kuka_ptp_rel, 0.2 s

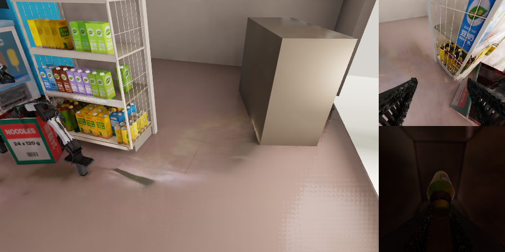R joints 79 128 114 -70 0 -34, 87 35 93, 1 11 -99, 93 37 5, 30. L joints -26 65 106 -70 8 4, 230 283 457, 71 -51 -48, -58 -82 1, 93. Camera -907 -1571 1074, 80 27 -53, 32 -95 0

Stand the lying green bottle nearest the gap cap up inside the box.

R: PTP_REL {A1 0.04, A2 0.00, A3 -0.29, A4 1.62, A5 0.98, A6 0.05}
R: GRIP(0.0)
L: GRIP(93.8)
